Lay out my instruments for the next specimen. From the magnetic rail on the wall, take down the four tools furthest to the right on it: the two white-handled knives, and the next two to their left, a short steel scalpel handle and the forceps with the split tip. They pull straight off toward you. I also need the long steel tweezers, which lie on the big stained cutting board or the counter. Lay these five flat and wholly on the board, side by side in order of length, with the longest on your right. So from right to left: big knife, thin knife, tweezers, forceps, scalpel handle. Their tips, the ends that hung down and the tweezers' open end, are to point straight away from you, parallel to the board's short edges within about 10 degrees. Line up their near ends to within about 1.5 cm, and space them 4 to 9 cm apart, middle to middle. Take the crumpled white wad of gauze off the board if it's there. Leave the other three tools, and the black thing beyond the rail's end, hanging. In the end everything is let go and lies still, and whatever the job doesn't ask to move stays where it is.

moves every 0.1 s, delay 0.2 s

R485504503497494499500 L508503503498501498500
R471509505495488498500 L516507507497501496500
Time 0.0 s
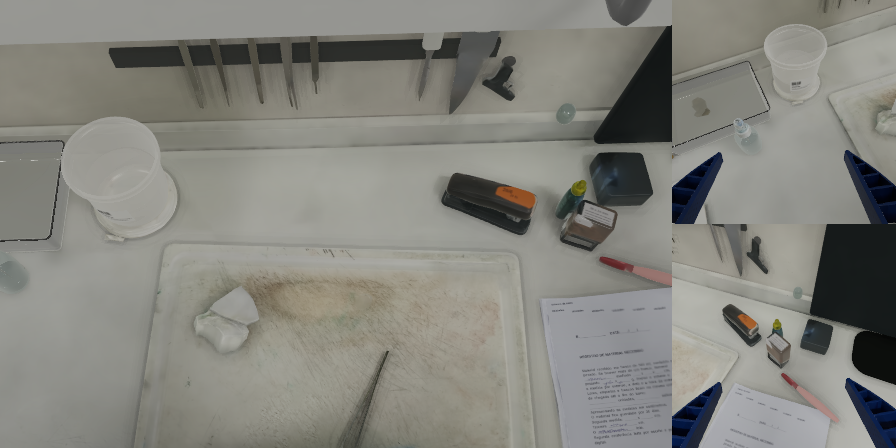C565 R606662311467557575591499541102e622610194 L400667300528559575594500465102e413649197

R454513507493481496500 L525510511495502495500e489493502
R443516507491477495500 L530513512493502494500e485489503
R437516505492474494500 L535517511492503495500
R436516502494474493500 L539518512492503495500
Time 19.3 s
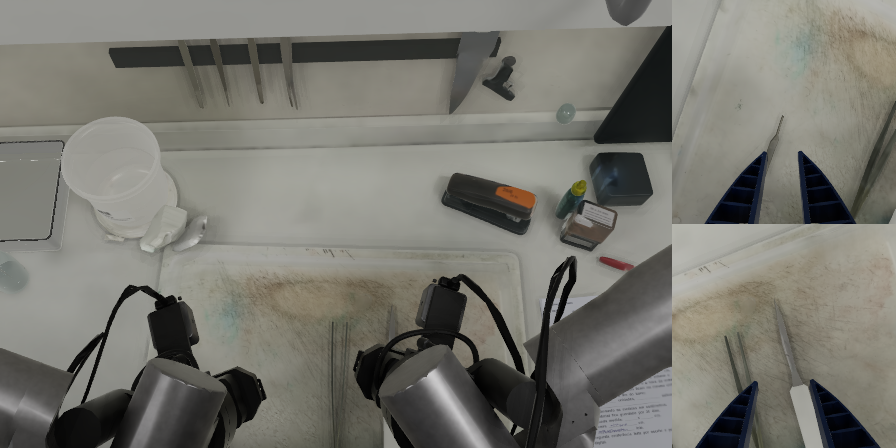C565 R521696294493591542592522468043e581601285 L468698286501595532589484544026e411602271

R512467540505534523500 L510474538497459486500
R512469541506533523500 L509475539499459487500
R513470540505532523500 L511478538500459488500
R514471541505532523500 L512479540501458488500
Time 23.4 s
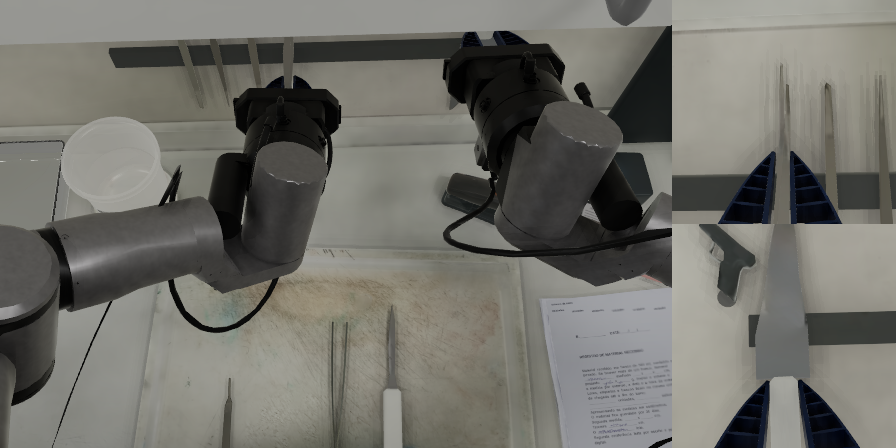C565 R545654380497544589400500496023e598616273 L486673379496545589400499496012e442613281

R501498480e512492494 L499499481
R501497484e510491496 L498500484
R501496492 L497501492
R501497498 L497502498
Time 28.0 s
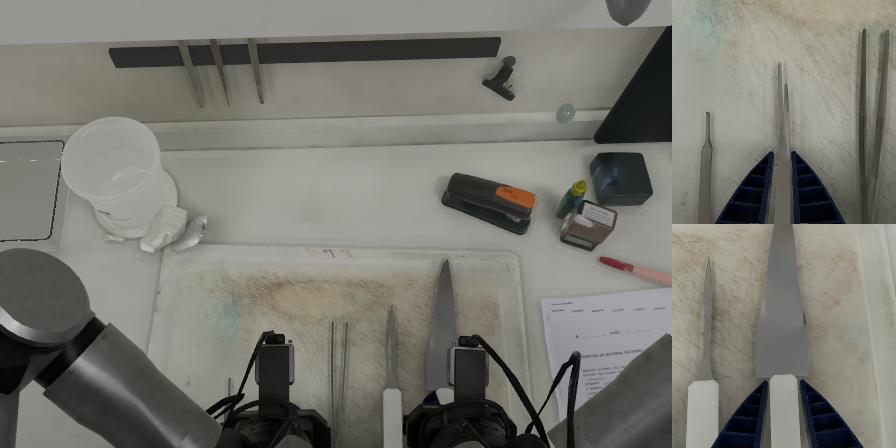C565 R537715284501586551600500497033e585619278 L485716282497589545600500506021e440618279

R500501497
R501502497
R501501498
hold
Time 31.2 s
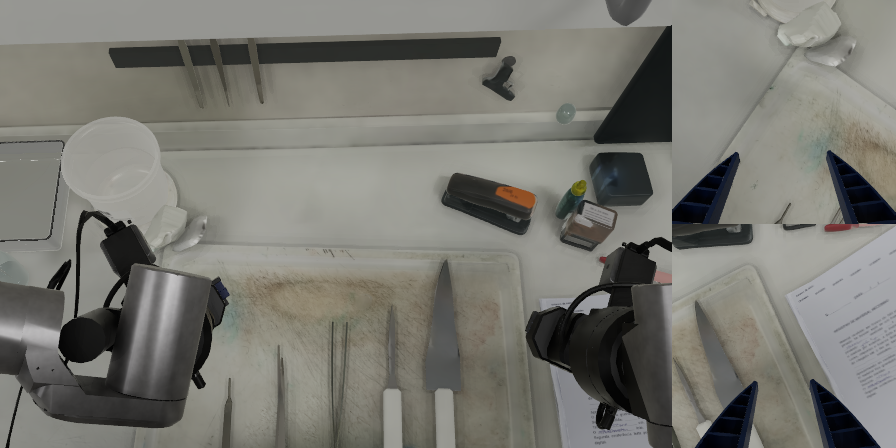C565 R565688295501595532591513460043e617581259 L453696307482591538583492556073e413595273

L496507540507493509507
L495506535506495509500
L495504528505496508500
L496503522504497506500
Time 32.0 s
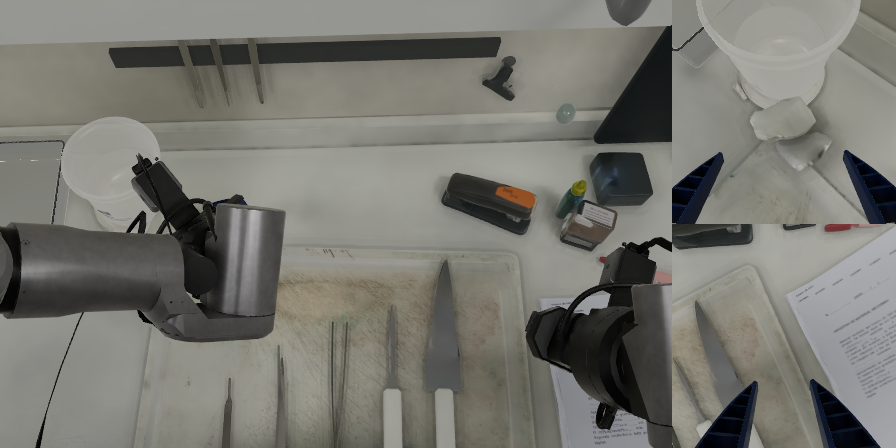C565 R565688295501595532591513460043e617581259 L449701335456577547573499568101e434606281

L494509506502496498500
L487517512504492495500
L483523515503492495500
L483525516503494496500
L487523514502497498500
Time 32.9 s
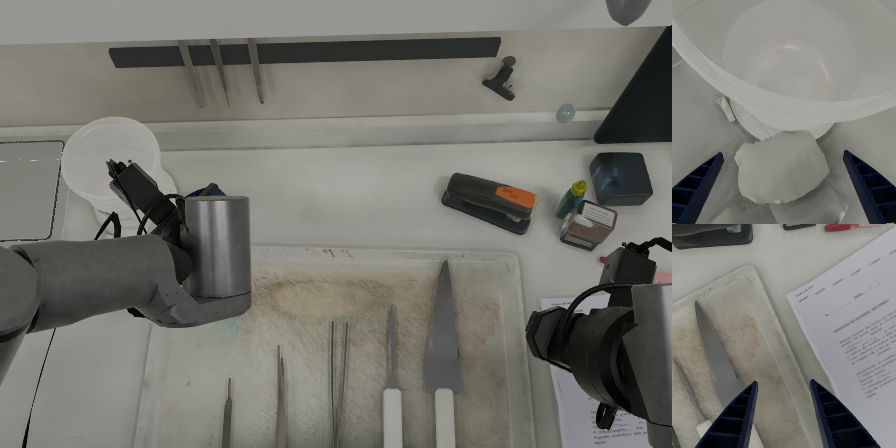C565 R565688295501595532591513460043e617581259 L440714344456577547565490575101e435616279

L500502500500500500495e499506497
L500501499500499500493
L499500500500500500493
L500500500500500500493
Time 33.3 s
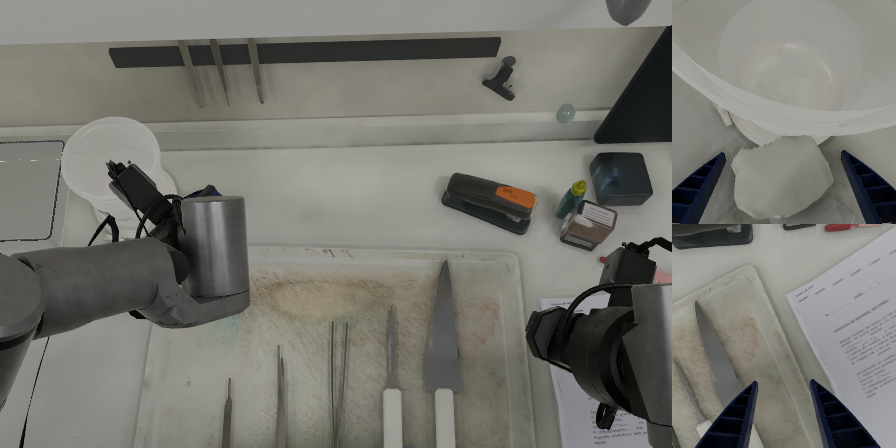C565 R565688295501595532591513460043e617581259 L440716345456577547565491575096e435618278

L500500500500500500493
L500500500500500500493
L500500500500500500493
L500500500500500500493
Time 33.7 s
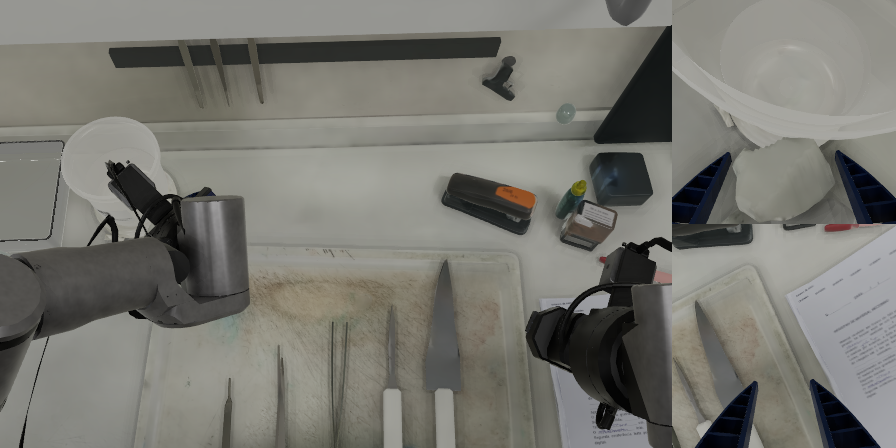C565 R565688295501595532591513460043e617581259 L439716345456577547565491576086e435619278

L500500500500500500493
L500500500500500500493
L500500500500500500493
L500500500500500500493
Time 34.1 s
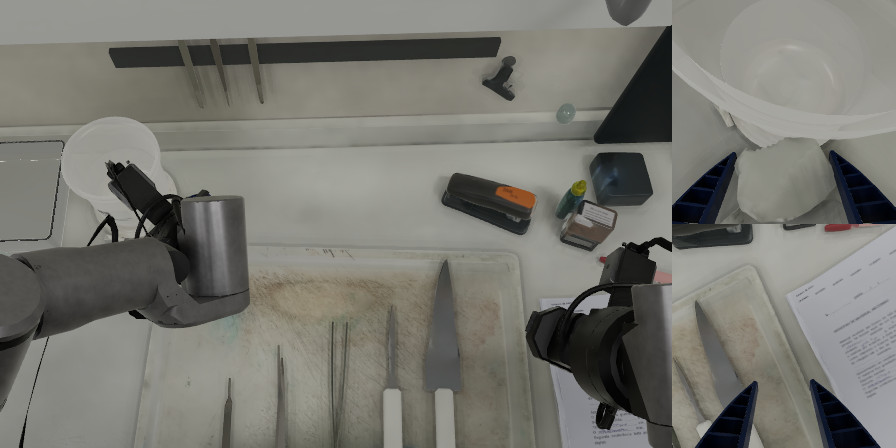C565 R565688295501595532591513460043e617581259 L439716345456577547565491576076e435619278

L500500500500500500493
L500500500500500500493
L500500500500500500495
L500500500500500500495
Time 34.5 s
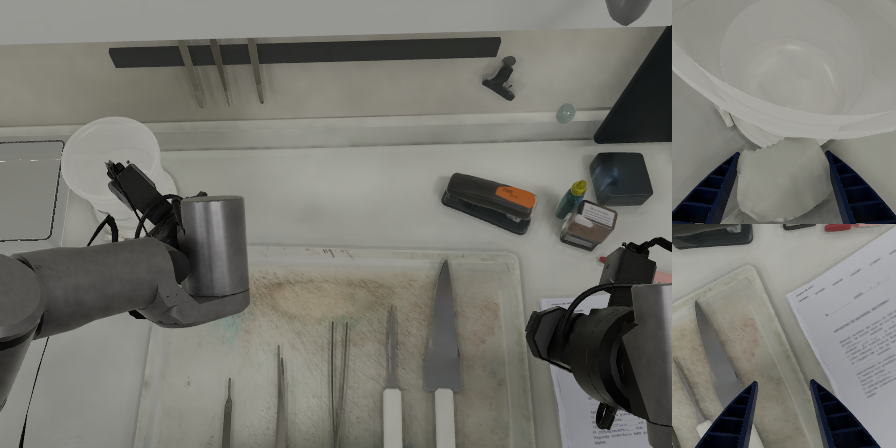C565 R565688295501595532591513460043e617581259 L439716345456577547565491576071e435619278

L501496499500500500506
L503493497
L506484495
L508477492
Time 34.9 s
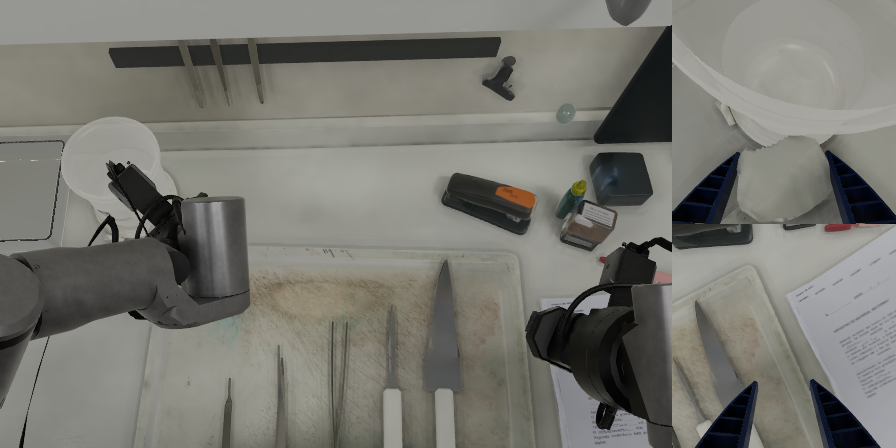C565 R565688295501595532591513460043e617581259 L440715344456577547565491575071e434618278

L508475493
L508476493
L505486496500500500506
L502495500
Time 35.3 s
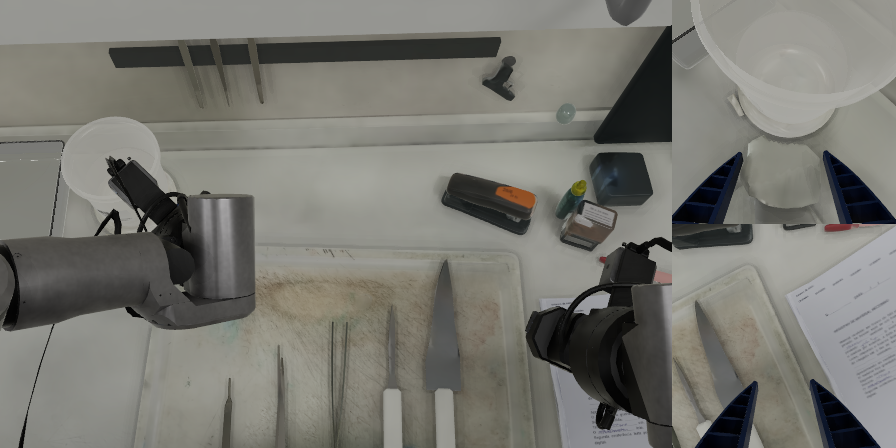C565 R565688295501595532591513460043e617581259 L443706341456577547565491575067e432613279

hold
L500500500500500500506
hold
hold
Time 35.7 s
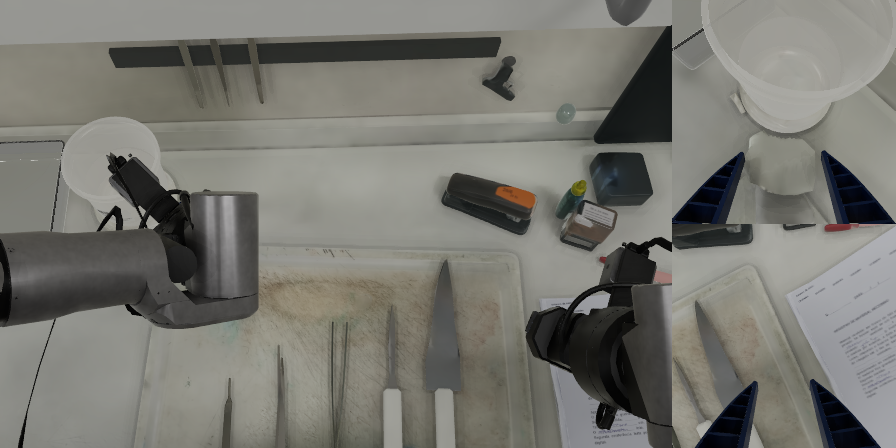C565 R565688295501595532591513460043e617581259 L444704341456577547565491575063e431611279

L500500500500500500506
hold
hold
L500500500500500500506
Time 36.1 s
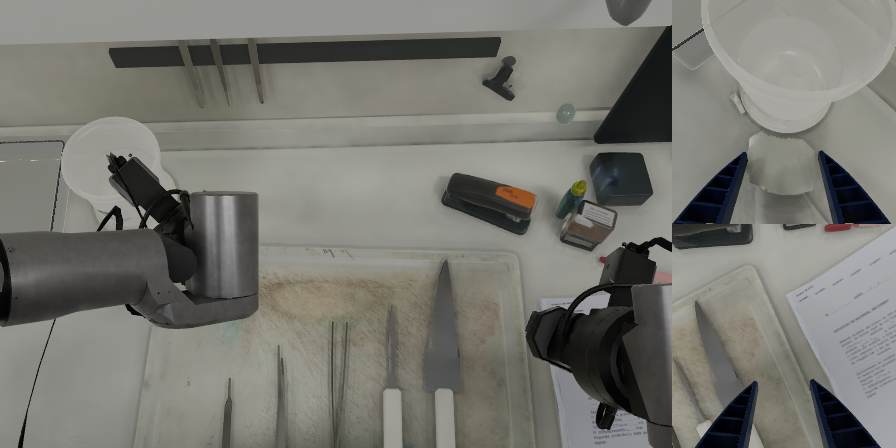C565 R565688295501595532591513460043e617581259 L444704341456577547565491575059e431611279

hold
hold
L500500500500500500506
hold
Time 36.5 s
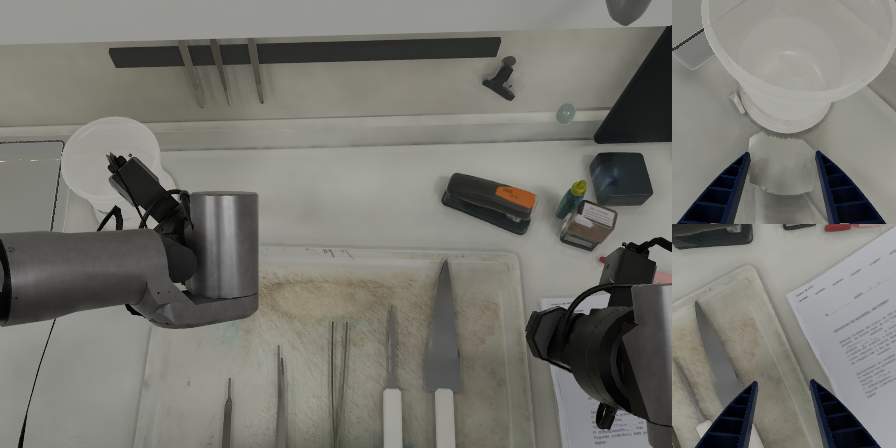C565 R565688295501595532591513460043e617581259 L444704341456577547565491575055e431611279

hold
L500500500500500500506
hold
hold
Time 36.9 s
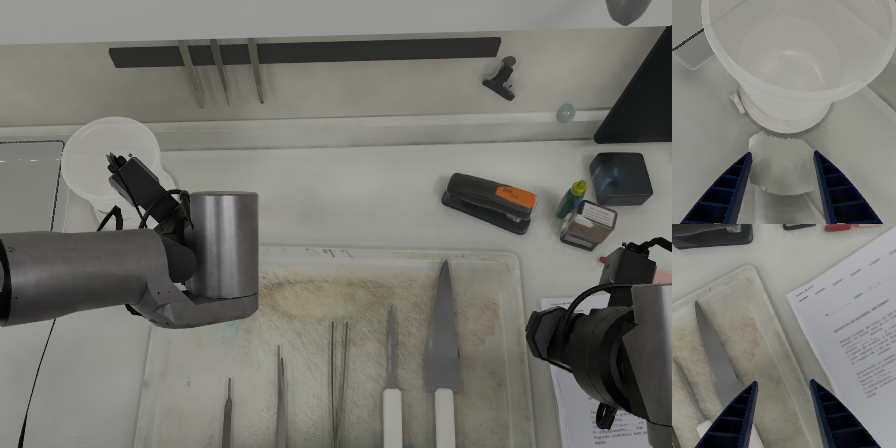C565 R565688295501595532591513460043e617581259 L444704341456577547565491575051e431611279

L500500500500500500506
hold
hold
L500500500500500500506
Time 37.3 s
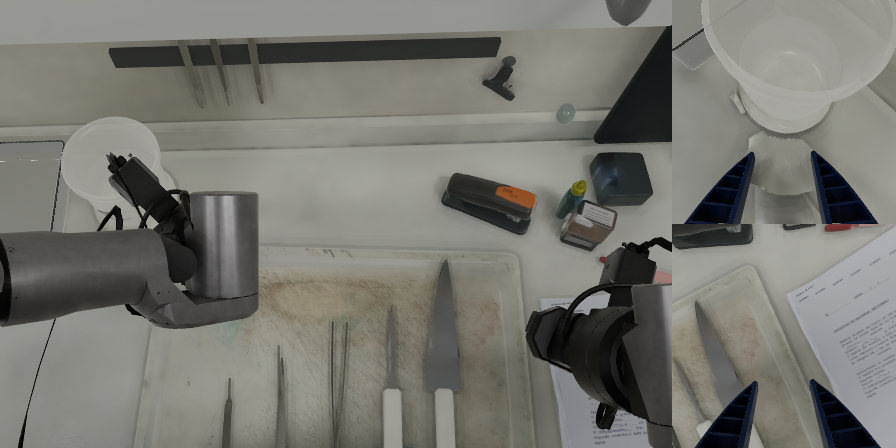C565 R565688295501595532591513460043e617581259 L444704341456577547565491575047e431611279

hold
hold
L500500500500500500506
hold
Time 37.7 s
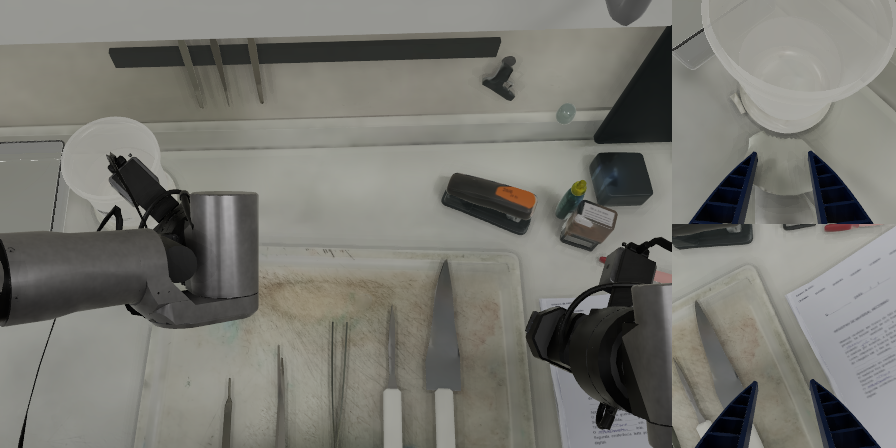C565 R565688295501595532591513460043e617581259 L444704341456577547565491575042e431611279

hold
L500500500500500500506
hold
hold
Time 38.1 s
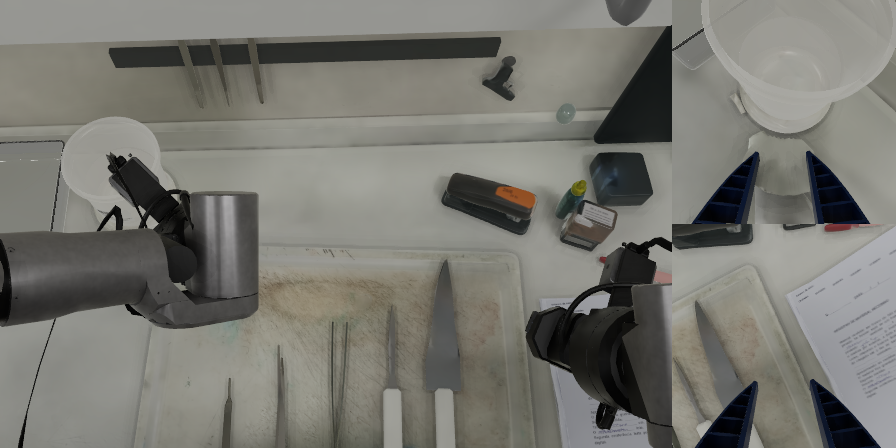C565 R565688295501595532591513460043e617581259 L444704341456577547565491575039e431611279

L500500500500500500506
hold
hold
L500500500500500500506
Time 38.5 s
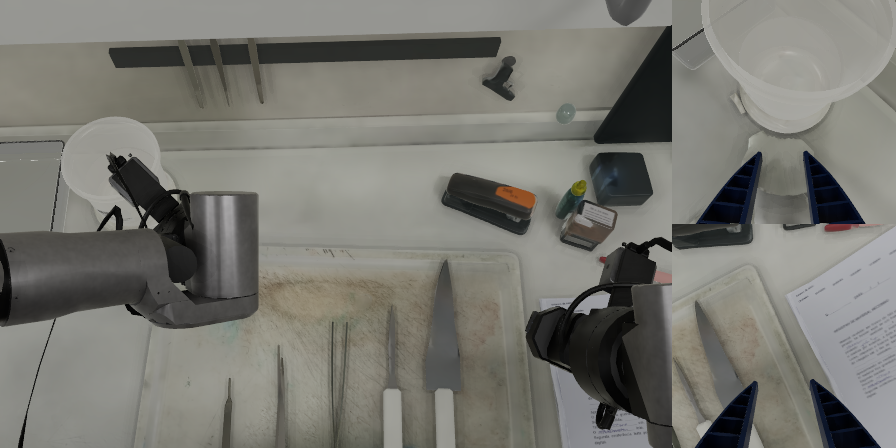C565 R565688295501595532591513460043e617581259 L444704341456577547565491575035e431611280

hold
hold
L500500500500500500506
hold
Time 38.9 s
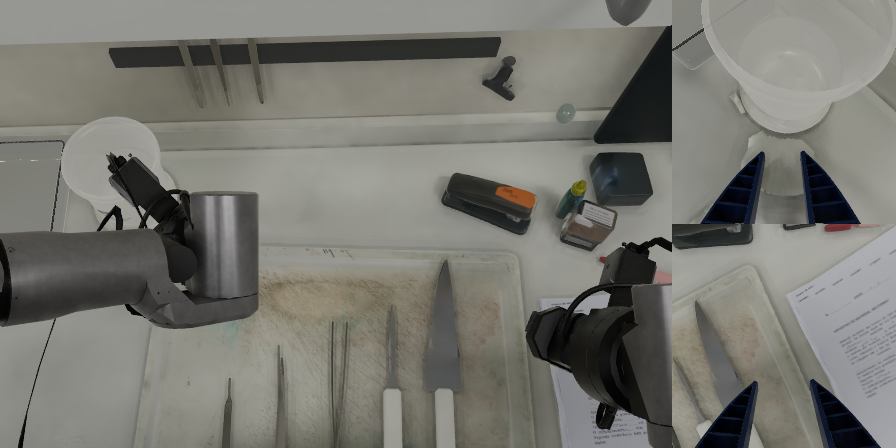C565 R565688295501595532591513460043e617581259 L444704341456577547565491575030e431611280

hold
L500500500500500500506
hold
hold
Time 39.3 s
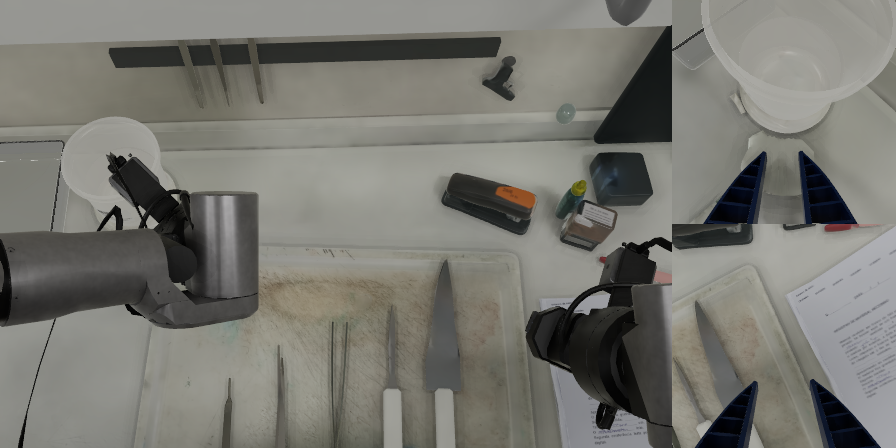C565 R565688295501595532591513460043e617581259 L444704341456577547565491575026e431611280

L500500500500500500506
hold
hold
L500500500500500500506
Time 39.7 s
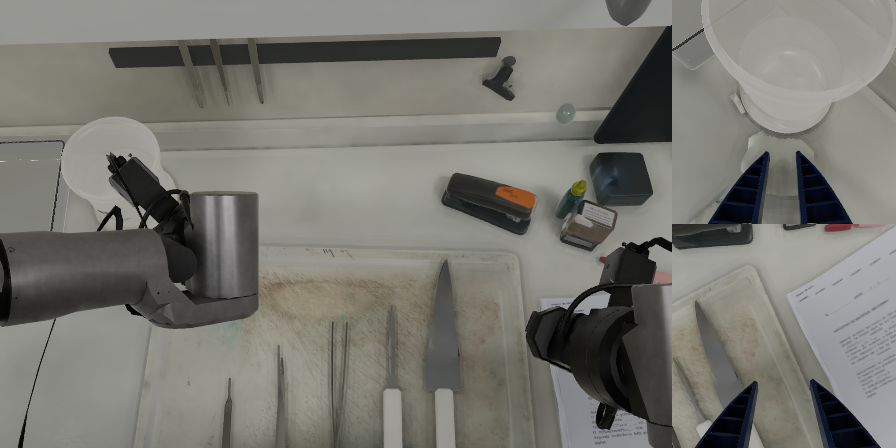C565 R565688295501595532591513460043e617581259 L444704341456577547565491575021e431611280

hold
hold
L500500500500500500506
hold
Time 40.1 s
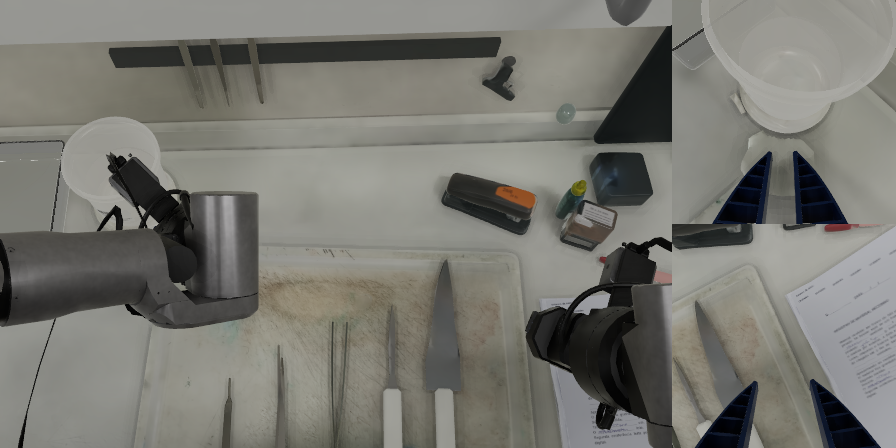C565 R565688295501595532591513460043e617581259 L444704341456577547565491575017e431611280

hold
L500500500500500500506
hold
hold
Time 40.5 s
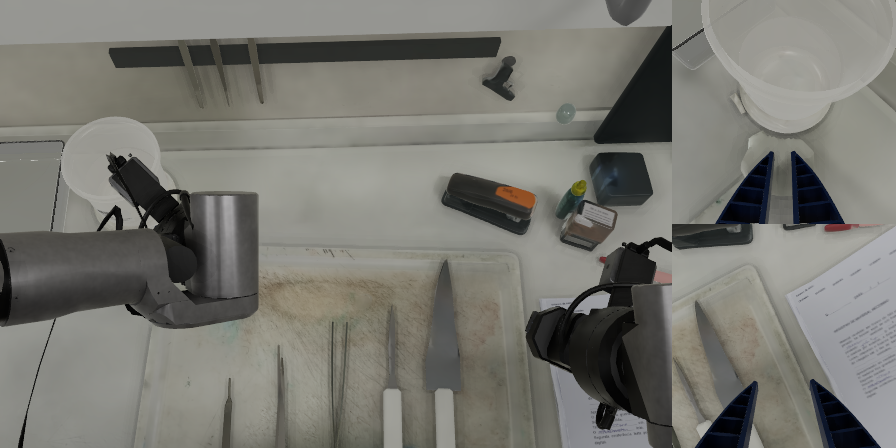C565 R565688295501595532591513460043e617581259 L444704341456577547565491575014e431611280

L500500500500500500506
hold
hold
L500500500500500500506
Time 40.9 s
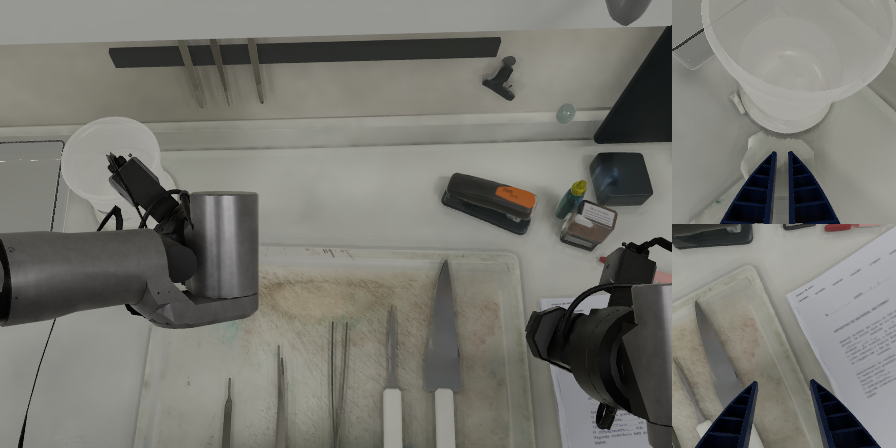C565 R565688295501595532591513460043e617581259 L444704341456577547565491575009e431611280

hold
hold
L500500500500500500506
hold
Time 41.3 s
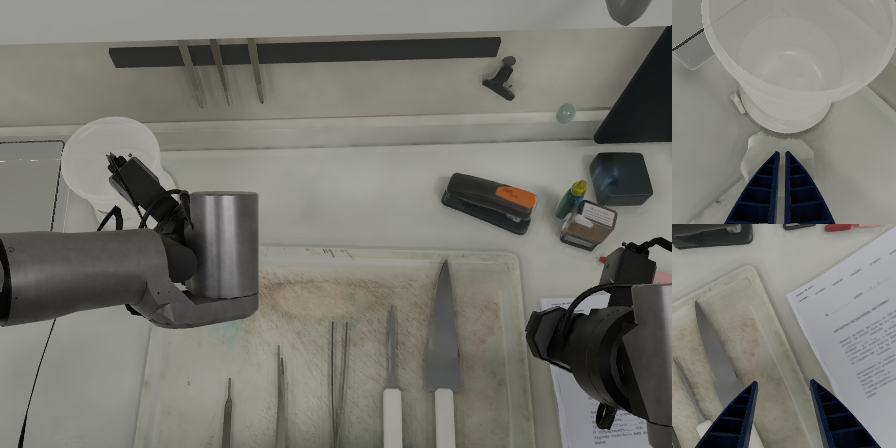C565 R565688295501595532591513460043e617581259 L444704341456577547565491575005e431611280

hold
L500500500500500500506
hold
hold
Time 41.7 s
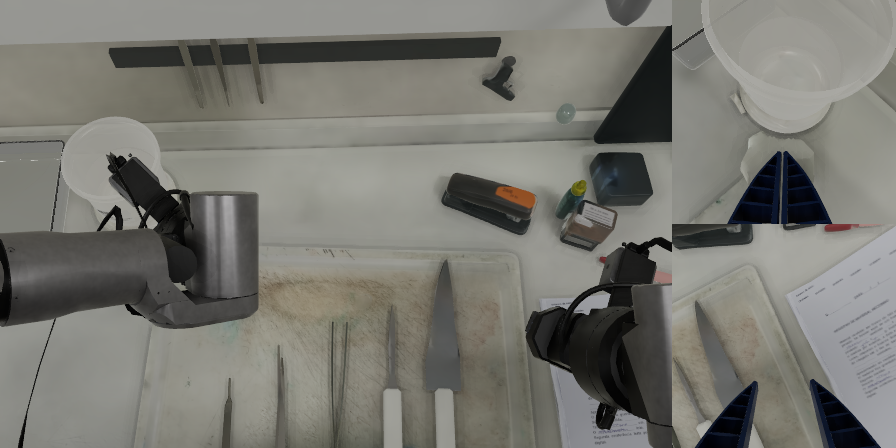C565 R565688295501595532591513460043e617581259 L444704341456577547565491575001e431611280

L500500500500500500506
L500500500500500500540
L500500500500500500540
L500500500500500500540
L500500500500500500540
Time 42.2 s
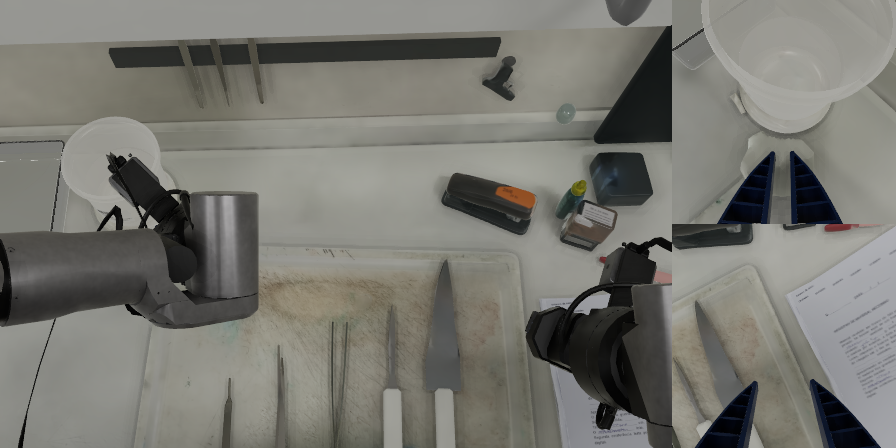C565 R565688295501595532591513460043e617581259 L444704341456577547565491575022e431611280

L500500500500500500540
L500500500500500500540
L500500500500500500525
L500500500500500500510
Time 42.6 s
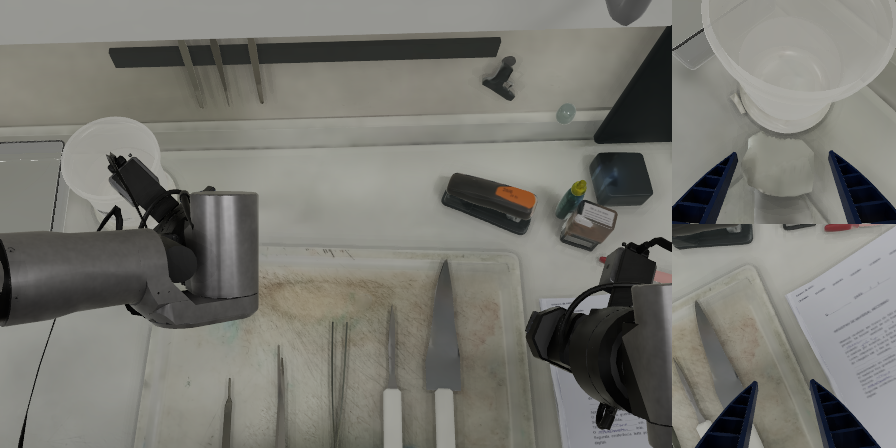C565 R565688295501595532591513460043e617581259 L444704341456577547565491575084e431611280

hold
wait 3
L499508500498504502500
L497516501496507505500
L497521500496507505500
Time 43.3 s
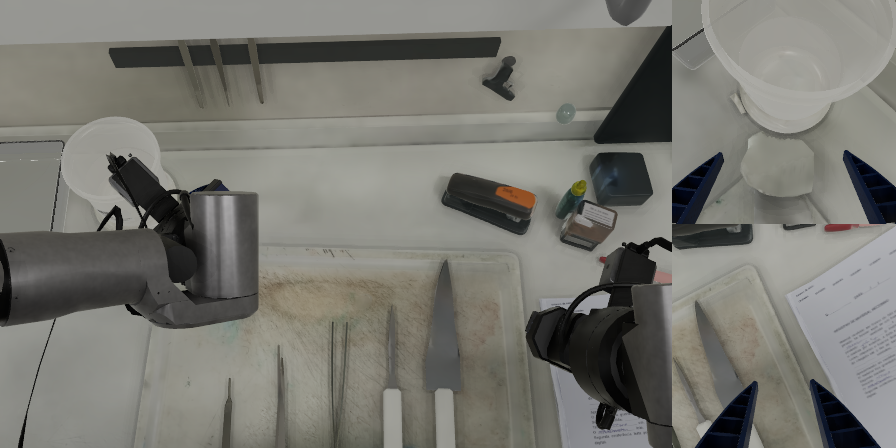C565 R565688295501595532591513460043e617581259 L444705341456577547566492575101e431611279

L498522500496506504500
L498518499498503502500
L499514499
L497509496
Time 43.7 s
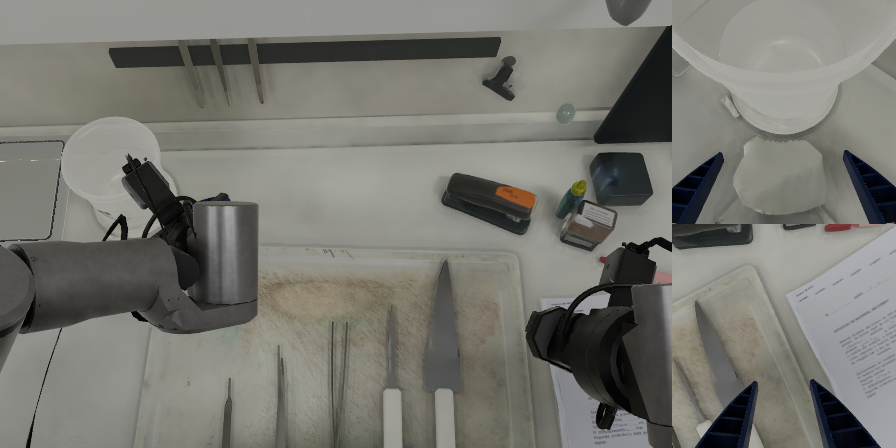C565 R565688295501595532591513460043e617581259 L443712341456577547573500569101e434615279

L494505494
L490502491
L487501489
L484501487
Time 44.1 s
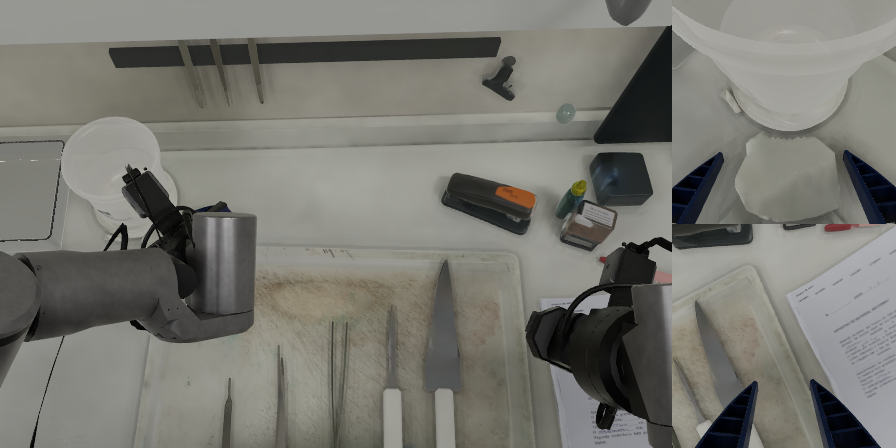C565 R565688295501595532591513460043e617581259 L441715340456577547573500568101e433617278

L481501485
L479501484
L478501483
L477502483e474502488
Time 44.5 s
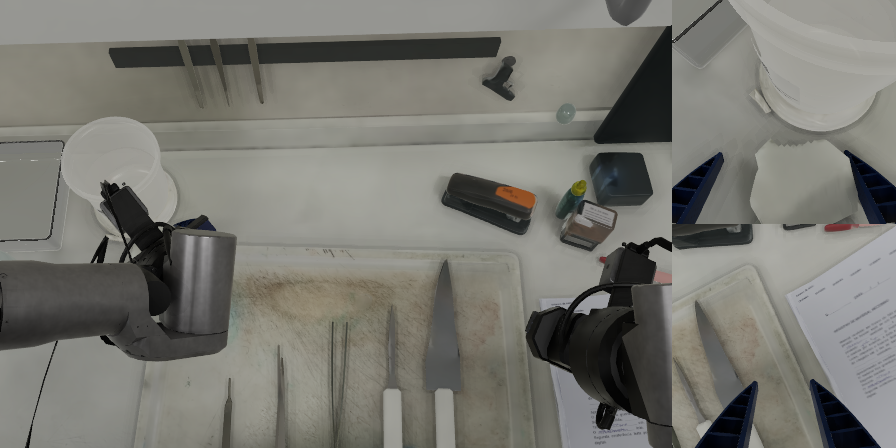C565 R565688295501595532591513460043e617581259 L435715334456577547573499568101e427615276

L475503482e473504486
L475505482
L475504484
L475503485
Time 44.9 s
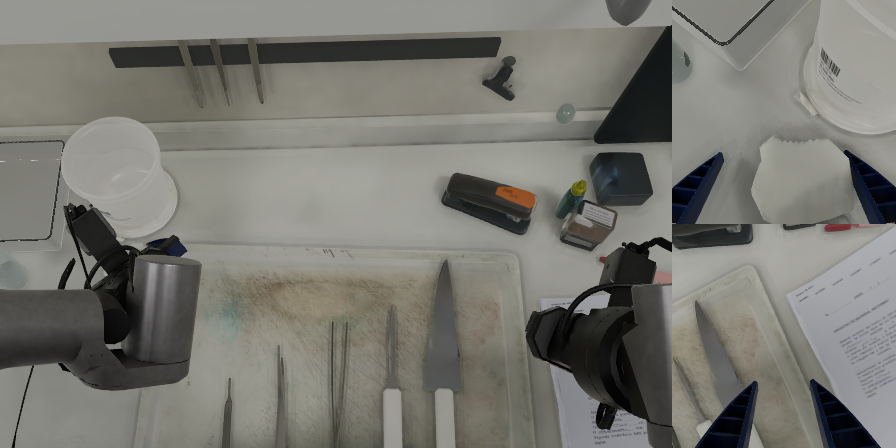C565 R565688295501595532591513460043e617581259 L426716327456576547573500568101e417615272

L475502485
L479501487e480501485
L483501488e482503485
L488501491
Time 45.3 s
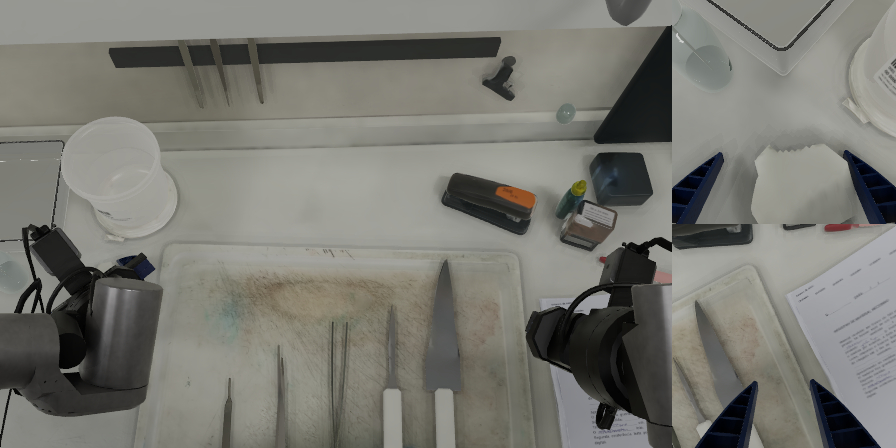C565 R565688295501595532591513460043e617581259 L416716321456576547573500568101e410613267

L492501495
L497500498
hold
hold
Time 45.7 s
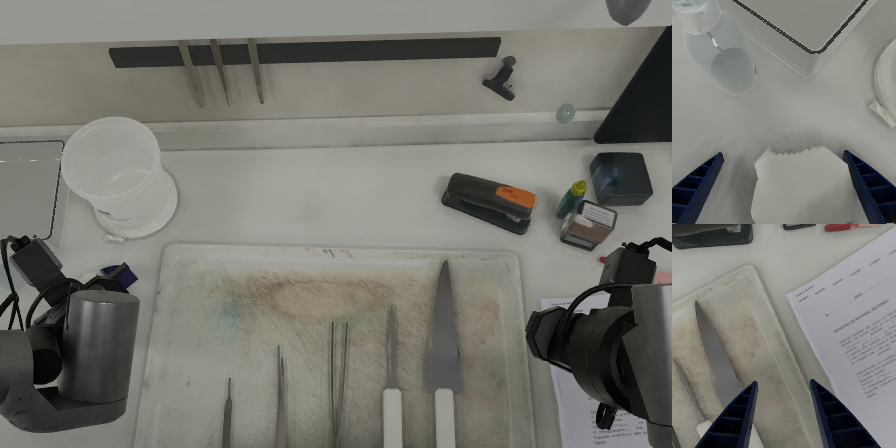C565 R565688295501595532591513460043e617581259 L412717318456577547573500569101e406614264

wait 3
L503500502
L506500505
L508497505
L508494504
